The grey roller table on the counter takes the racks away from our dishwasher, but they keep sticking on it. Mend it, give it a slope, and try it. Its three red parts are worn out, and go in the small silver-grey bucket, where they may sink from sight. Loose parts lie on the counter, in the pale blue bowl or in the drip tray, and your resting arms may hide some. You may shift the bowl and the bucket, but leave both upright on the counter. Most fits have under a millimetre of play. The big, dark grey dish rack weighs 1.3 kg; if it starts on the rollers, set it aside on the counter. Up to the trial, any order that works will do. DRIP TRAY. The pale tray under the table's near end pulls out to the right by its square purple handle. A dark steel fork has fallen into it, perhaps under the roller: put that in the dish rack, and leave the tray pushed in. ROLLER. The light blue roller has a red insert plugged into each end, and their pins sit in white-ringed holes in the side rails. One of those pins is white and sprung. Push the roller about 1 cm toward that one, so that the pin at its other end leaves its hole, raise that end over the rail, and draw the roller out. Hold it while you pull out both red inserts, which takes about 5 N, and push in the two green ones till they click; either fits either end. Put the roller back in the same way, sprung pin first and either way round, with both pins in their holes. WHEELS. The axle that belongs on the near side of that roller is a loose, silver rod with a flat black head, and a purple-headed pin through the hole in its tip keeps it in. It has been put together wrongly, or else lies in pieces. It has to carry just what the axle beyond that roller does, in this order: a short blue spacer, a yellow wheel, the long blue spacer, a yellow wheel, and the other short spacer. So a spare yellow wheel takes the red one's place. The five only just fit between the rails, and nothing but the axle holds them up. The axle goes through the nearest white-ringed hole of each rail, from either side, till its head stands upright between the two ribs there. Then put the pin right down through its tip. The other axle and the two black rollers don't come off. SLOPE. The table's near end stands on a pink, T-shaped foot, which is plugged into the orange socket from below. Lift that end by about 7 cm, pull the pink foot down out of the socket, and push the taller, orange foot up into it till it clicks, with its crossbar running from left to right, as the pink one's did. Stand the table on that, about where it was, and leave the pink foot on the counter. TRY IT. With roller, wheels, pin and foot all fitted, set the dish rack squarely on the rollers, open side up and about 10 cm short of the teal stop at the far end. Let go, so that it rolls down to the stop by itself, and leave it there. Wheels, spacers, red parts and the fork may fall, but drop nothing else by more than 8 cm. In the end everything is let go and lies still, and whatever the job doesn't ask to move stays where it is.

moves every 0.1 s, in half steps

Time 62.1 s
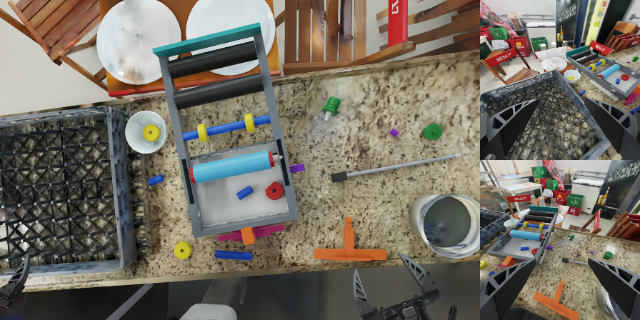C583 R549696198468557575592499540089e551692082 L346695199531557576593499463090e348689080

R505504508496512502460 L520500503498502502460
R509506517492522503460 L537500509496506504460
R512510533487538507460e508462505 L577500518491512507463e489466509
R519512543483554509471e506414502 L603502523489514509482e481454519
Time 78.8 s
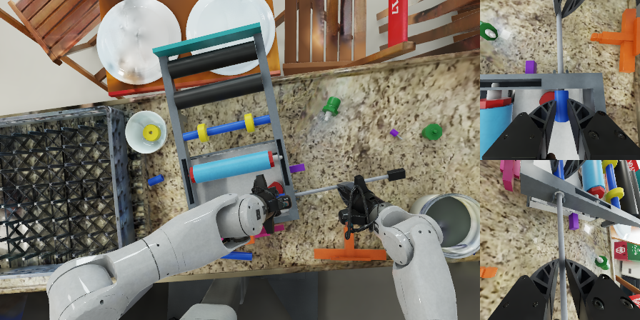C583 R539754234455582535483453587010e569667138 L498754224533594507520500402022e416648191

R490500497
R494500498
R492500497
R492500497
R494500498
R494500498
R492500497
R492500497 L502500502500500500540
R494500498 L502500502500500500540
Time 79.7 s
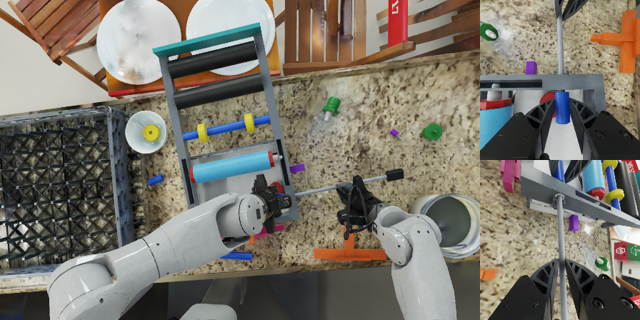C583 R538754233454582535483453587010e569667138 L499754224534594507520500402039e416648191

R496500498 L498480500500500500537
L496458498500500500517
R500500500506498500491 L488440495504522504500
R500500500512498503491 L481436491507544509500e485470483
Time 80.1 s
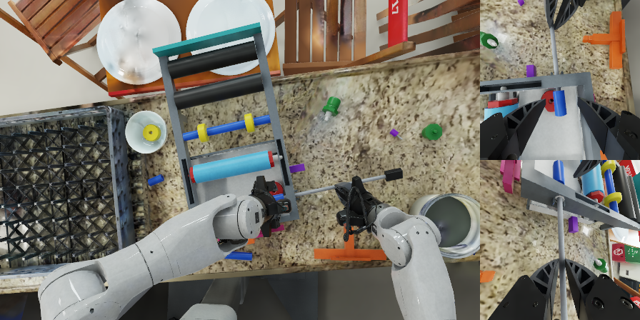C583 R537754233453580537483450585010e569666138 L497746223532595504507501400065e414644189

R502500498522500504491 L476450494509556513500e495476486
R502498498530500504491 L476466494509562513500
R504500496532500506491 L471480488513566509500
R504500496534500506491 L461484483515566509500
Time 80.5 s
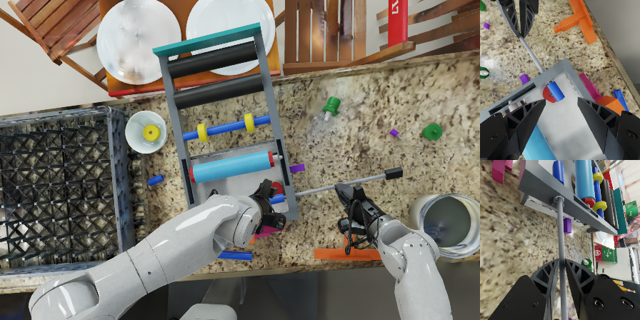C583 R537753234449567554485431571010e569663134 L491740220525597498461508408065e413639186

R504502496534502506491 L448486476518564505500
R502502496533502508491 L442486474520564501500
R502502496533500508491 L432490469520564499500
R502502498534500506491 L432490469520564495500
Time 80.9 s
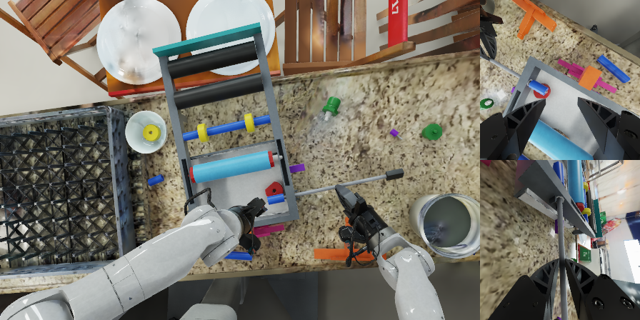C583 R537752234446548569489414550010e569666132 L479739214524597501422520440065e405632180

R502504498534502506491 L428492467521564493500
R502504498533502508491 L426494465521564493500
R502504500531500508491 L429496463521562491500
R504504500528500506491 L430496465521562489500e429478457
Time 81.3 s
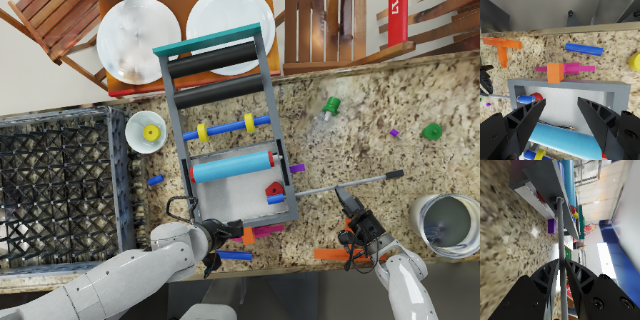C583 R537752234444526579494404528010e571673132 L465738207531595503406531488065e389627174

R504504500520502503491 L429496463521562491500e423486458
R504504500512502503491 L426496465521562491500
R502504500 L431496463519562489500
L431496463519560489500
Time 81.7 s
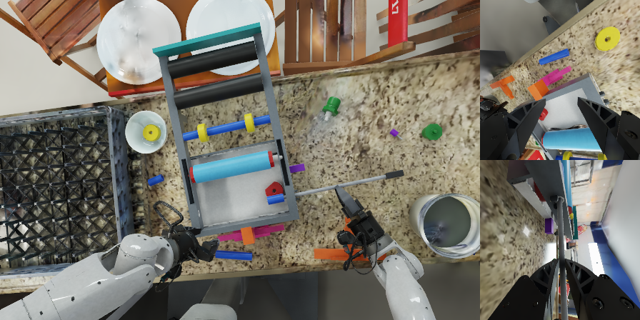C583 R537752234444519581496402521010e572677133 L450738199538593502414534539065e371628167

L434500463519562487500
L438504463519562485500
L442510466517560485500e390574464
L446514466515558483500e404580463
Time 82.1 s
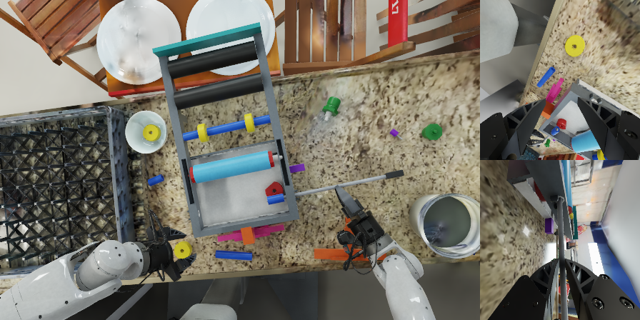C583 R537752234444519581496402520010e572677133 L438740192546589496446531578065e348641161

L452524472515560481500
L456530475516562479500
L460538477514564479500
L465542479514566477500
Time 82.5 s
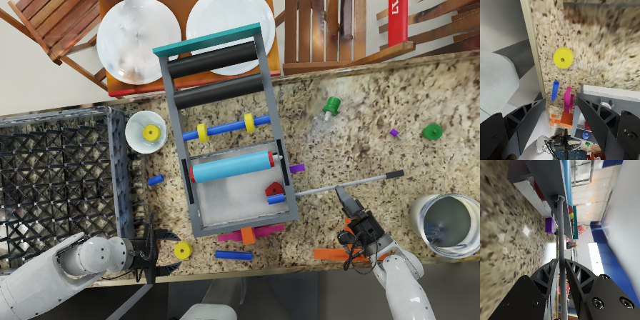C583 R537753234444519581496402520010e572677133 L430745187553583483493525597065e338653158

L473548484512564477500e512508535
L479550488510560479500e528498554
L477556488509560481500
L481556489510562479500
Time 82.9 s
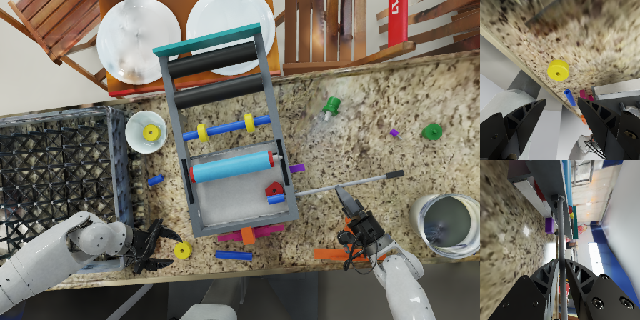C583 R537753234444519581496402520010e572677133 L426755185555576465542512590065e342656167

L485552489509556481500
L487548491507550484500e540516563
L490534493505536488500e535508547
L494524496502522494500
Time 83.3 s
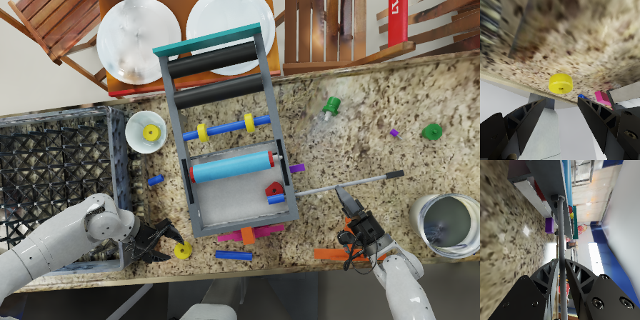C583 R537753234444519581496402520010e572677133 L423763183549572452569501572065e348659177

L498512498502510496500
hold
hold
hold
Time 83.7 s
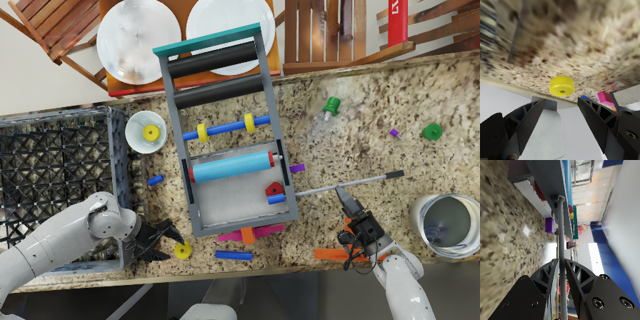C583 R537753234444519581496402520010e572677133 L423764183549572451571500570065e349660179

hold
L506510498
L508522495
L511536489
L513544487
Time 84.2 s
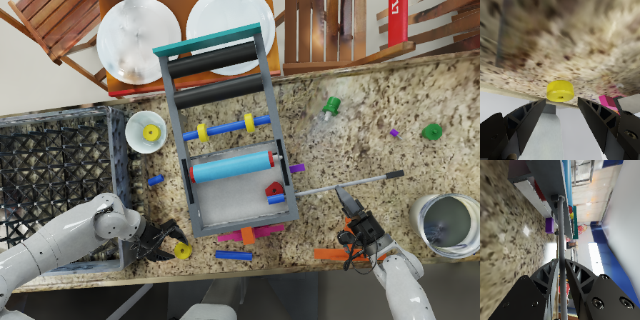C583 R537753234444519581496402520010e572677133 L425769182550572451571499570065e350662181

L509538489
L505528492e519506519
L502516498e513498511
L498506496
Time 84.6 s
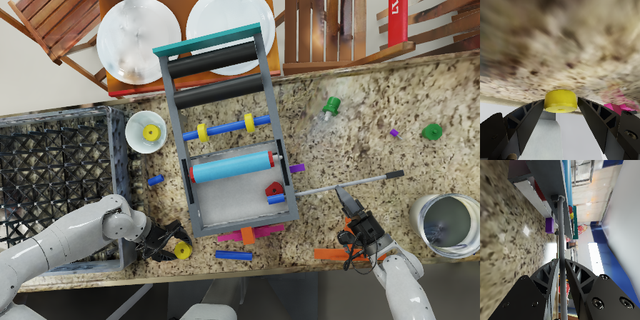C583 R537753234444519581496402520010e572677133 L426773181549572451571499570065e352664184

hold
hold
hold
L500500500500500502460
L500500500500500502460
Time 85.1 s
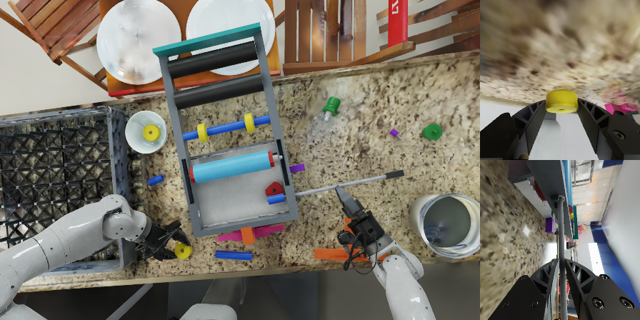C583 R538753234444519581496402520010e572677133 L426773180549572451571500570052e353664184

L500500502500500502460
L500500502500498500460
L498500502500498500460
hold
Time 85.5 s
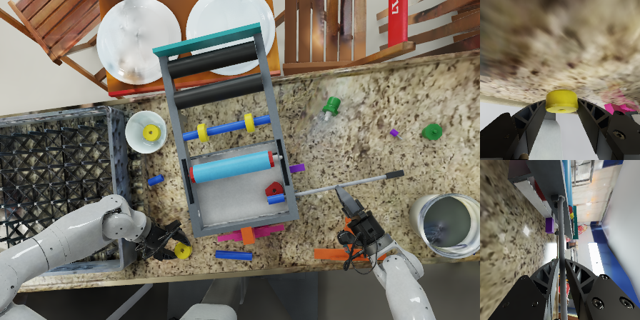C583 R538753234444519581496402520010e572677133 L426773181549572451571500571052e352664184

hold
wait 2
L496480504
L491462507
L495438516497480508490
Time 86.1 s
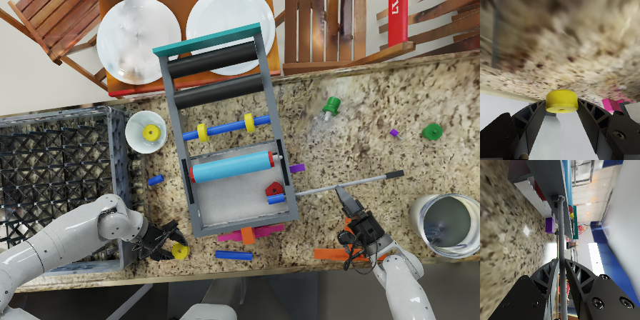C583 R538753234444519581496402520010e572677133 L425768181549572452569502573052e351660181

L501422518493458516490
L507426517493446518490e485430437
L511438513493440520490e493432437
L509446511490440523490
